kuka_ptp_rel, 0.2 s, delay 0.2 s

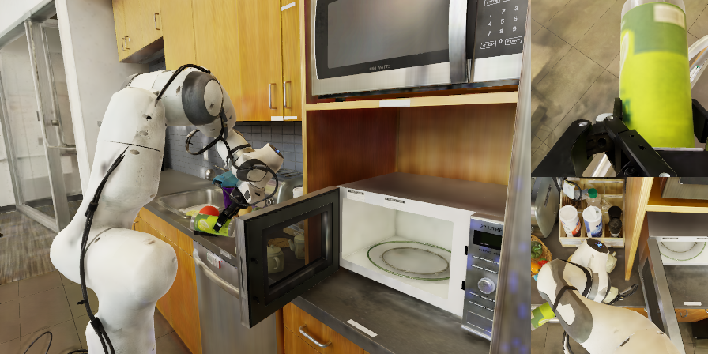R joints 11 19 8 -112 42 119 60, 516 313 116, -25 57 -78, 92 39 0, 61. Camera -231 -559 504, 74 65 -19, 65 -76 -4

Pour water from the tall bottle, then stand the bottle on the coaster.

PTP_REL {A1 3.70, A2 -0.64, A3 -1.08, A4 -0.52, A5 -9.53, A6 3.06, A7 8.39}
GRIP(21.7)
